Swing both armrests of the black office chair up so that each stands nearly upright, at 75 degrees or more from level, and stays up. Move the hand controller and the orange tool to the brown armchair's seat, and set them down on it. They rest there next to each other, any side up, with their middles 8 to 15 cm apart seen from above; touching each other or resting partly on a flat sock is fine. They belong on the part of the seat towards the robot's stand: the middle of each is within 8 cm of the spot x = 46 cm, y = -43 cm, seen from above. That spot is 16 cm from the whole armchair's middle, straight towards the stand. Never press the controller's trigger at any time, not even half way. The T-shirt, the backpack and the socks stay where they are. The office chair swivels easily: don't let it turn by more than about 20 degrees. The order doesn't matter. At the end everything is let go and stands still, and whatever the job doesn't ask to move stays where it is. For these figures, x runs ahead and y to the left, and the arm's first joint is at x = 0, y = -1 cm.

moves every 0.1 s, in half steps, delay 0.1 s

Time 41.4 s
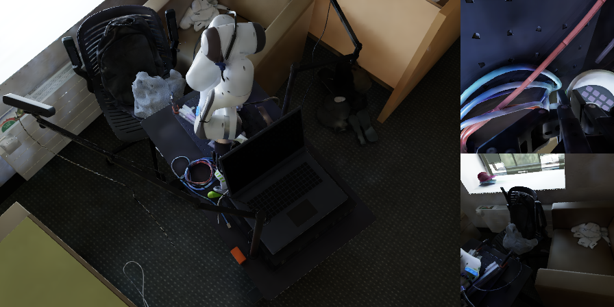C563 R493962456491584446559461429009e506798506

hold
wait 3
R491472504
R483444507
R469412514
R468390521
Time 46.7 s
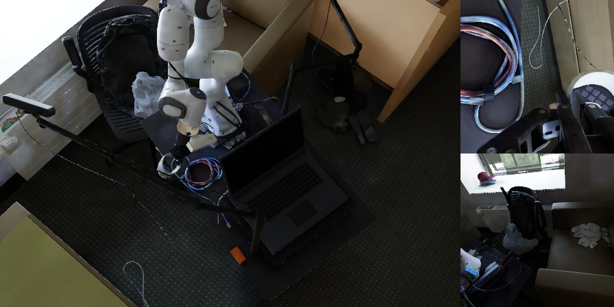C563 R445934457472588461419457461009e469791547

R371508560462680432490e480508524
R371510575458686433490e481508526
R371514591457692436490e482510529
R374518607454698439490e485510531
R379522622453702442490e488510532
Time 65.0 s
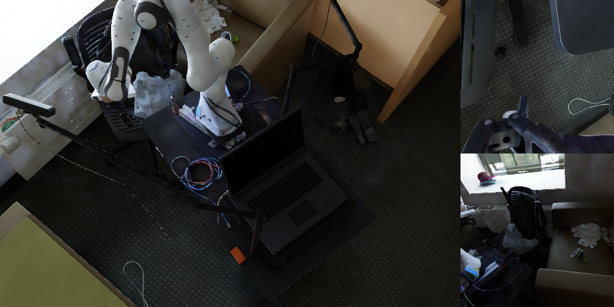C563 R389966514531594486561468427084e434810552

R613450314497330493500e518472359
R619452346499336492500e529474372
R620454374500344491500e539476383
R615456398502356490500e545478393
R607458419505368491500e553478405
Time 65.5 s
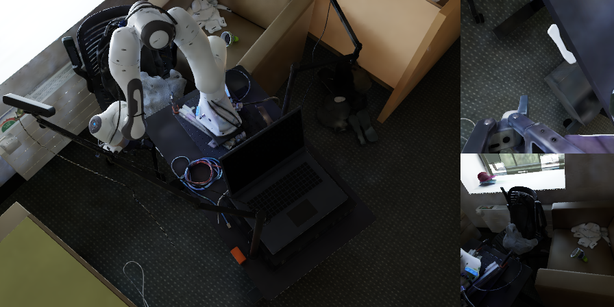C563 R411960479537592514592461509084e434808529

R595460437506380493500e554478418
R580462454507392495500e556480432
R564464468507406497500e553480446
R548468479508424499500e547482458
R528472490507440501500e542484471
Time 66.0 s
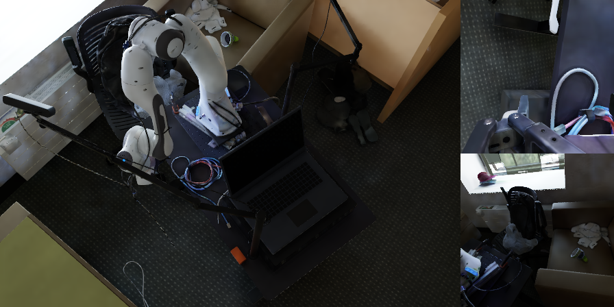C563 R434955463524589538557455569084e441806514

R511476500506458504500e533486481
R493482509505474507500e525488493
R484484513505486507500
R480486515505492507500
R480486515505494507500
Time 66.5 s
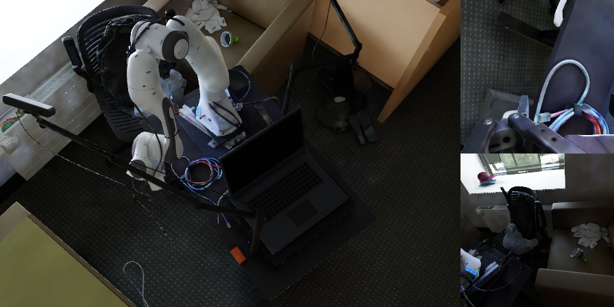C563 R438954461519589542545454576084e443805511

R482488514505494507500
R482488514505494507500
R486490513503496507500
R489492509502498506500
R494494507
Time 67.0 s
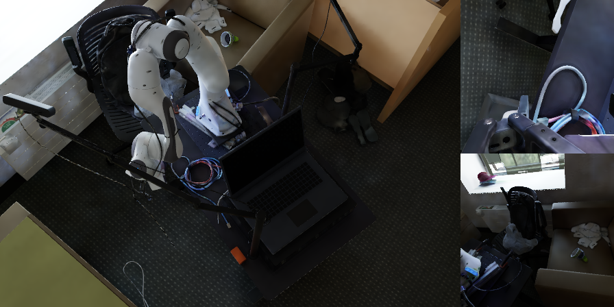C563 R436952462517588544544454577084e444805511

R498498505
R502502504
R504504505
R505504502
R503504503
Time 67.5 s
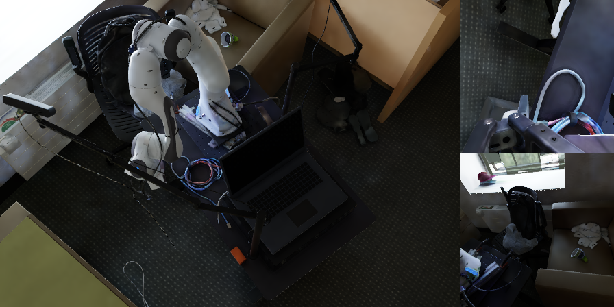C563 R435952463516588545544454577084e445804511

hold
hold
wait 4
R504502483496496500500e498502496
R511502445491488493500e493510483
R527500390483476486500e485524465
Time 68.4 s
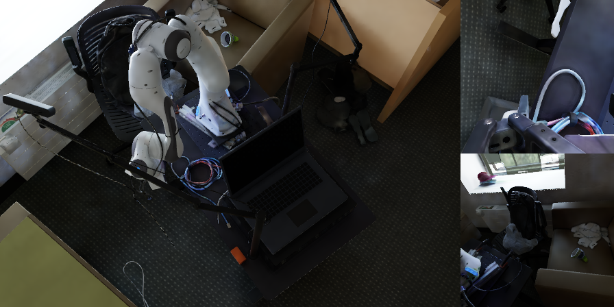C563 R435952462515589543544455578084e445805509

R548500329474460476500e476542440
R578502272468450466500e469564413
R613506233462440458500e466588391
R590514300473456464500e466578412
R612520295474454459500e471592399
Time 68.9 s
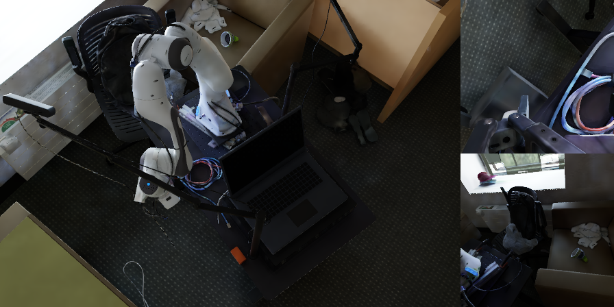C563 R449949426513595529511469594084e446810498

R635522284471446454500e484608387
R673522260465436450500e502624368
R635524319476454460500e502604394
R649530331477454462500e519612394
R656532343476452460500e532616397
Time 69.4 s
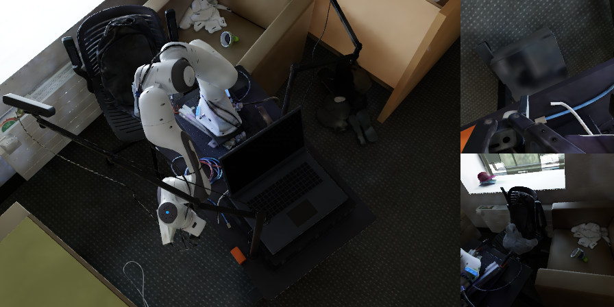C563 R476949391524595518473489596084e449824481

R670532344474448459500e545622398
R669536361477452462500e555622404
R642538390482462469500e551610421
R596536424489474474500e536590443
R545530452494486481500e515566465
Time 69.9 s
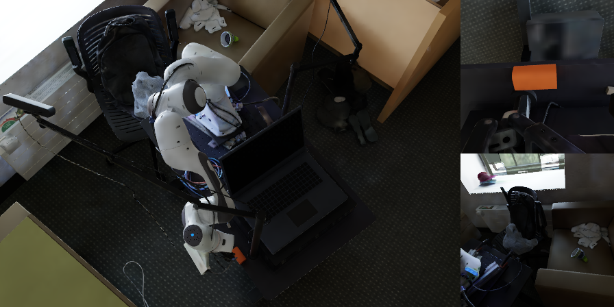C563 R507952370535593513445509583084e457836467

R509524470500496485500
R492518482502500488500
R491516489504502489500
R498514494505500491500
R499514498505500491500
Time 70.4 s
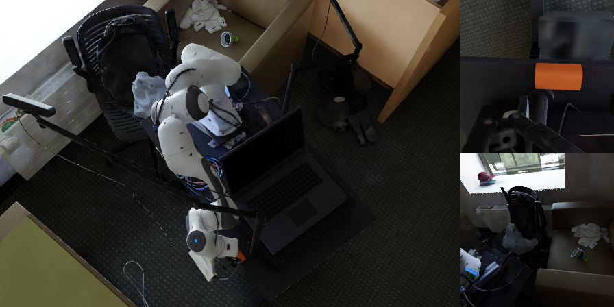C563 R508953366538592511444513582084e459841464

R499514498505500491500
R500510500504500494500
R500506500
hold
R500496500
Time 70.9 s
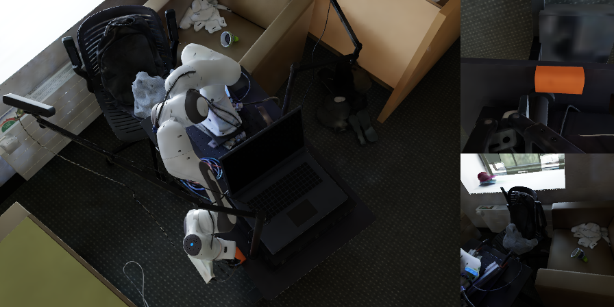C563 R508955366541590513444513582084e459844464

R501494502
R503494501
R503496503
R503496503
R502496504
R499498503
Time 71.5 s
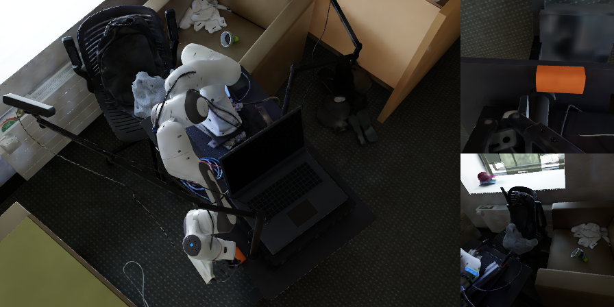C563 R508955366541590513444513582084e459845463

R499498503
R497498503
R505522507501502502500
R511542506501504502500
R514548507
R515558504498506501500
R515556500496506502500
R513552499497506503500
R507540497497506503500
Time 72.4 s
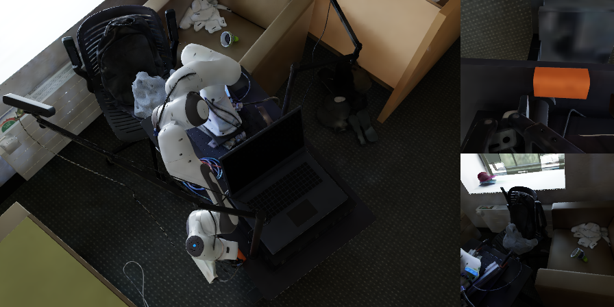C563 R511961368542590514444513582084e459847462

R507534495497504503500
R504530494497504503500
R504532494497504503500
R504534494497504503500
R504532494497504503500
